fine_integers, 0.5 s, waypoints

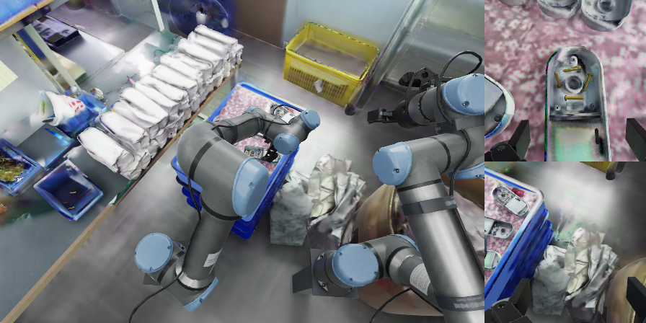R 377 -369 424, 48 0 -88, -2 -100 -1, 87. L 485 -39 44, 8 47 -88, 99 -16 0, 87. Camera -136 39 1046, 49 2 -87, 6 -100 1
37712,-36947,42361,-30418,305,-7835,8724,48480,-3872,4403,-21166,-17970,-5333,8728

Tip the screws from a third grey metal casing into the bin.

37713,-36947,42366,-30417,304,-7837,8729,48430,-3714,1704,-21164,-17979,-5333,8636
